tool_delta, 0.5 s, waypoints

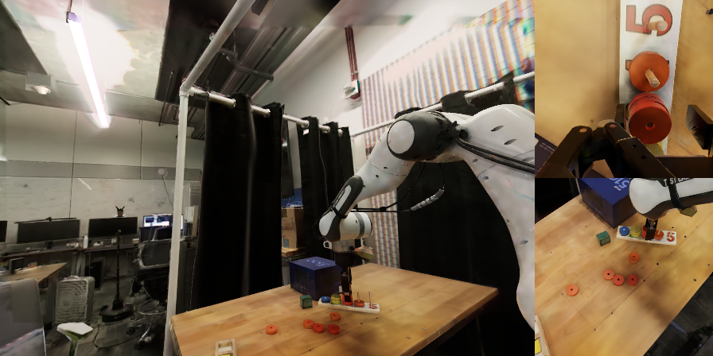R 285 338 865, 1 100 -1, -40 -1 -92, 55. Camera 379, 1 -14 99, 100 5 0

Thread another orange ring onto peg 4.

R496495493501499500499
